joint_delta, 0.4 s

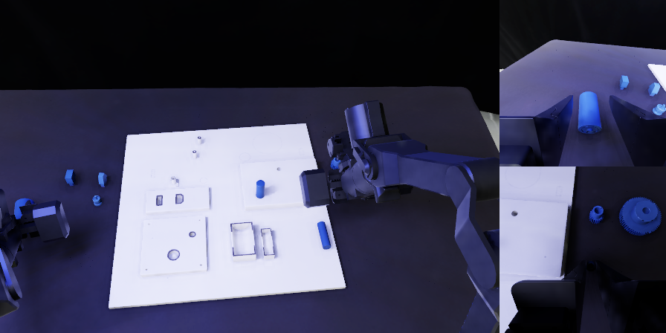R joints 10 101 58 -17 0 1, 404 -184 31, 49 8 -87, 15 -99 0, 10. L joints 29 89 19 46 14 6, 343 394 63, 89 22 -40, 24 -97 0, 45. Camera -120 -2 713, 65 -1 -76, -1 -100 0

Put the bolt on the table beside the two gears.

R500500500500500500517 L500500500500500500501
